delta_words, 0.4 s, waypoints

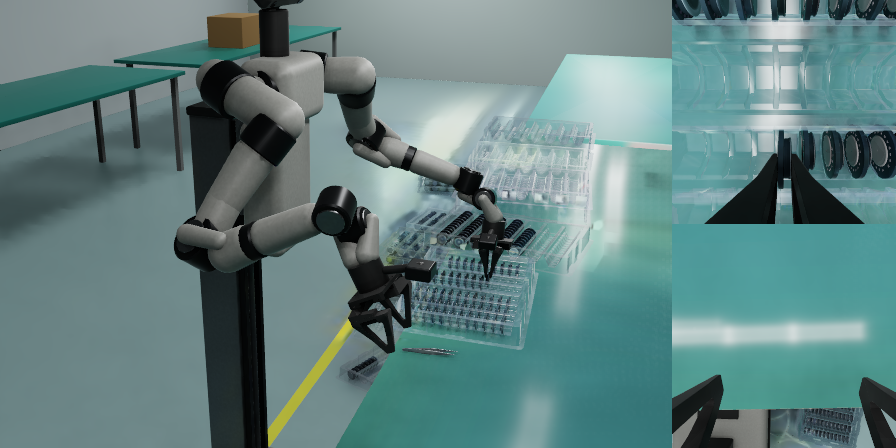R 101 601 1117, 43 89 -17, -37 0 -93, 89. L 387 779 1768, -8 97 -24, -95 0 32, 9. Base. Camera 830, 0 34 94, 100 0 0

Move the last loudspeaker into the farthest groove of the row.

R tipaway 0 open 1 L right 3 down 3 tipaway 0 close 6 B500500500
